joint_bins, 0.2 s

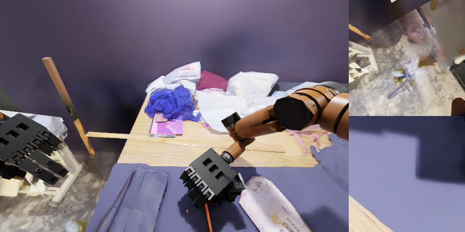R joints -10 88 92 40 -101 -104 21, 347 -102 7, -8 10 -99, 7 -99 -10, 6, tips -95 -84 138, -85 -95 134, -52 -99 131, -37 -90 42, -19 -109 35. L joints -71 -31 -138 95 -151 -109 -99, 398 471 138, 2 11 -99, 22 -97 -11, 101, tips -97 62 158, -140 167 148, -116 190 146, -37 90 42, -18 109 35. Torso joints 611. Base. Camera 92 0 601, 80 -1 -60, -1 -100 0

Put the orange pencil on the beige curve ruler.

128 123 128 131 131 130 127 9 128 128 128 128 128 128 128 128 128 128 128 128 128 128 128 128 128 128 128 128 128 128 170 128 128 128 128 128 128 128 128 128 128 128 128 128 128 128 128 128 128 128
